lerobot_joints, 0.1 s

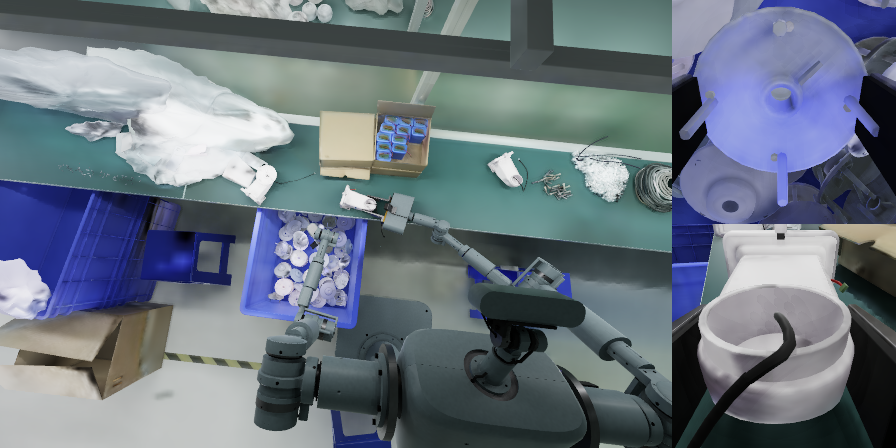R joints -12 95 26 -40 141 31 -121, 508 195 444, 23 95 -22, 97 -24 0, 56. L joints -131 -95 99 -74 6 71 -145, 360 385 144, -1 0 -100, 71 71 0, 71. Camera 220 294 1560, 17 2 -99, 11 -99 0
{"right_j1.pos": -12.4, "right_j2.pos": 95.3, "right_j3.pos": 26.1, "right_j4.pos": -40.3, "right_j5.pos": 140.6, "right_j6.pos": 31.2, "right_j7.pos": -121.4, "right_grip.pos": 64, "left_j1.pos": -131.3, "left_j2.pos": -94.6, "left_j3.pos": 98.6, "left_j4.pos": -74.2, "left_j5.pos": 5.6, "left_j6.pos": 70.9, "left_j7.pos": -145.1, "left_grip.pos": 81}

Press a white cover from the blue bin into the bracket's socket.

{"right_j1.pos": -12.5, "right_j2.pos": 95.4, "right_j3.pos": 26.1, "right_j4.pos": -39.9, "right_j5.pos": 140.5, "right_j6.pos": 31.2, "right_j7.pos": -121.6, "right_grip.pos": 19, "left_j1.pos": -130.8, "left_j2.pos": -94.7, "left_j3.pos": 98.6, "left_j4.pos": -76.9, "left_j5.pos": 5.7, "left_j6.pos": 73.0, "left_j7.pos": -145.0, "left_grip.pos": 69}
